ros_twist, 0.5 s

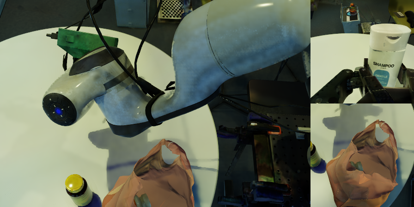R 646 -185 134, -7 -84 -54, -99 12 -6, 45. Camera 473 395 815, 4 -54 -84, -100 -7 0

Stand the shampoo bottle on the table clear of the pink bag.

twist: {linear: {x: 0.076, y: -0.108, z: -0.054}, angular: {x: -0.33, y: 0.07, z: 0.24}}
gripper: {position: 0.005}
